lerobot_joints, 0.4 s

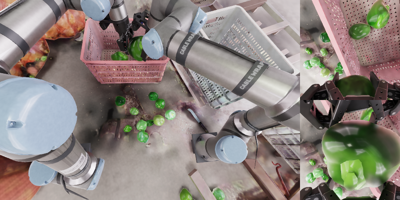R joints -47 -102 -92 -71 99 -16, 495 -51 365, -5 16 -99, 85 -51 -13, 87. L joints -105 -114 -76 -88 77 -84, 551 41 348, -19 -18 -96, 93 -35 -12, 74. Camera 70 4 905, 31 -8 -95, -8 -99 6
{"right_j1.pos": -47.2, "right_j2.pos": -102.5, "right_j3.pos": -92.1, "right_j4.pos": -71.3, "right_j5.pos": 98.9, "right_j6.pos": -16.0, "right_grip.pos": 99, "left_j1.pos": -104.7, "left_j2.pos": -113.9, "left_j3.pos": -76.4, "left_j4.pos": -87.9, "left_j5.pos": 76.9, "left_j6.pos": -83.9, "left_grip.pos": 85}

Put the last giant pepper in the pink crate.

{"right_j1.pos": -55.7, "right_j2.pos": -123.0, "right_j3.pos": -74.0, "right_j4.pos": -72.7, "right_j5.pos": 98.5, "right_j6.pos": -30.2, "right_grip.pos": 99, "left_j1.pos": -102.1, "left_j2.pos": -134.1, "left_j3.pos": -57.5, "left_j4.pos": -86.6, "left_j5.pos": 73.6, "left_j6.pos": -86.0, "left_grip.pos": 84}
